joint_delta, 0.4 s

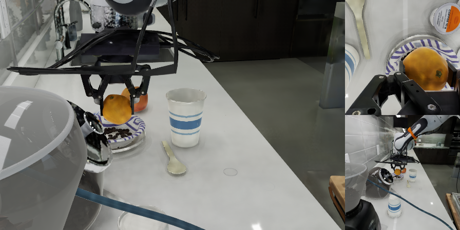R joints -19 23 -2 -109 1 134 57, 598 -226 95, 4 -1 -100, 98 20 3, 58. Camera 450 498 413, 4 -91 -41, -100 -4 0

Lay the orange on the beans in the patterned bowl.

R470592503596495491386460
